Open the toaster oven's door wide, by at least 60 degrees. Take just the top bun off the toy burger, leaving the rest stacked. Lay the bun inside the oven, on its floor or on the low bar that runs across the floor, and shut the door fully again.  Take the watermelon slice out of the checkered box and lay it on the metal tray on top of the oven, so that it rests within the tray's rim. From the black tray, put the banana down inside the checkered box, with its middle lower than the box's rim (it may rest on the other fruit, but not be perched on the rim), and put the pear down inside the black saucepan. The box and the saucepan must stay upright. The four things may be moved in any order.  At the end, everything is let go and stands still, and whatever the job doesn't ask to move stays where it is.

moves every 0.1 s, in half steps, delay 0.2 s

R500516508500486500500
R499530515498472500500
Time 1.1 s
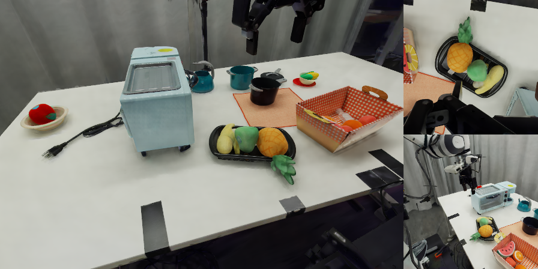C538 R528527344505600506408507461088e599428252

R500556527498452500500
R502578536496436501500
R505598546496420501500
R504610551494408499500
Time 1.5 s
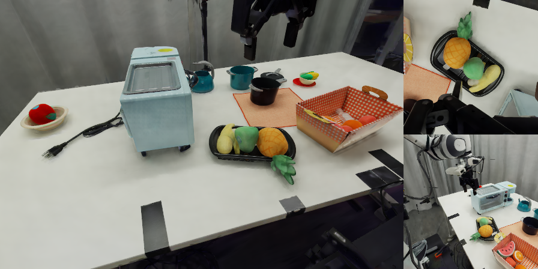C538 R527531346504600506415506448088e598428255

R502618553494402499500
R501620555494398499500
R498616554496400499500
R498610554495402497500
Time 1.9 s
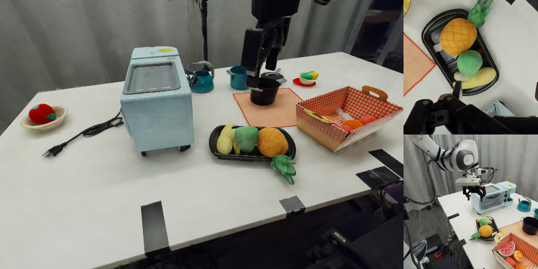C538 R528544352501600505440504420088e595428265

R495596550495410497500
R493586551497418497500
R493572549498430499500
R496564546498438499500
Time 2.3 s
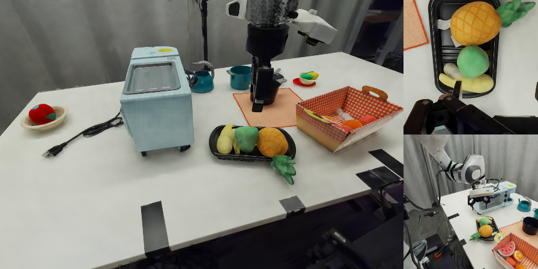C538 R528563360499600501491501400088e588432280

R499552539498448499500
R500542535500456498500
R498526527500472498500
R498512519502482500500
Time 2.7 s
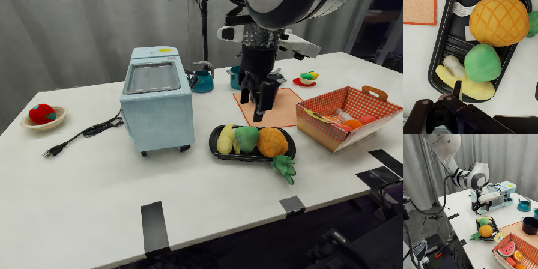C538 R527573365500600499521499402088e584436290

R499504513502490500500
R502498510502494500500
R502498508
R504498507
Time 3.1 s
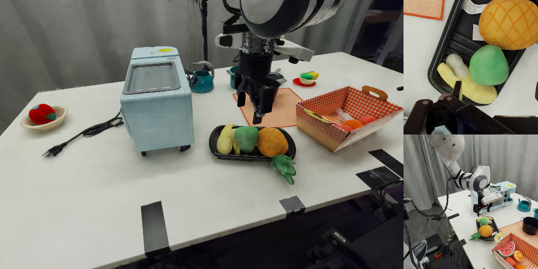C538 R527575366500600499528499404088e583437293

R503498505
R503500503
hold
hold
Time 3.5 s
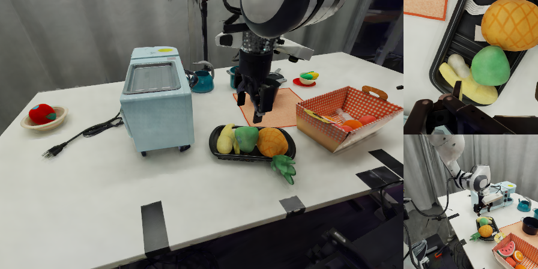C538 R527575367500600500530499405088e583437293

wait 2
R500530498
R500562498
R500588498
R501606498
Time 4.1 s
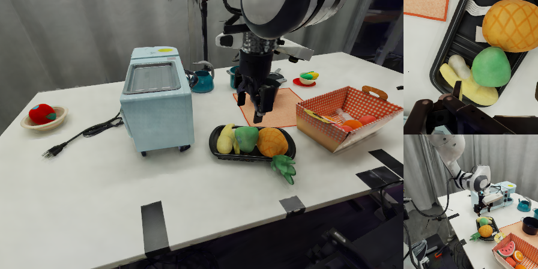C538 R527576368501600500531500405088e582438294

R503594497
R504576499
R501542504
R499518506
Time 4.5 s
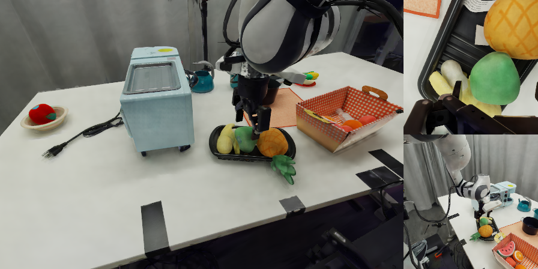C538 R527590367500600499532499405088e579443301

R499502506
R499496506
R501496504502504500460
R502496501501504498460
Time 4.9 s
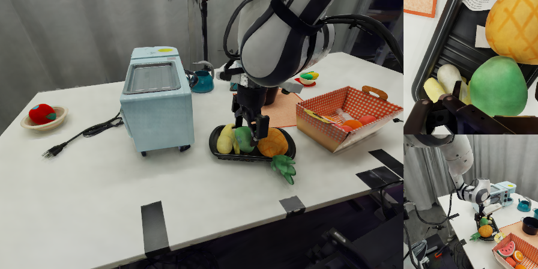C538 R527594367500600499532499405088e578446304

R504498499501504498460
R502498500500504498460
R501498498500502500460
R501498498500500500460
